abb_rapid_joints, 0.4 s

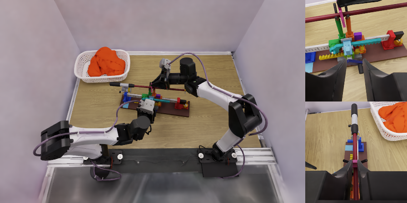R joints 31 95 65 12 -50 -14, 328 35 224, 14 97 -20, 99 -14 0, 9. L joints -73 66 27 23 -53 -13, 215 50 170, 93 -33 -17, -33 -94 0, 31. Camera -183 49 938, 49 -1 -87, -1 -100 1
T_ROB_R: MoveAbsJ [30.7,94.8,65.1,11.6,-49.6,-14.1], vmax, fine, tool0;
T_ROB_R: g_MoveTo 8.6;
T_ROB_L: MoveAbsJ [-73.4,65.8,26.7,23.1,-53.0,-12.6], vmax, fine, tool0;
T_ROB_L: g_MoveTo 31.0;

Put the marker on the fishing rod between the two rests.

T_ROB_R: MoveAbsJ [30.6,94.9,64.3,12.8,-49.3,-13.8], vmax, fine, tool0;
T_ROB_R: g_MoveTo 0.0;
T_ROB_L: g_MoveTo 31.6;
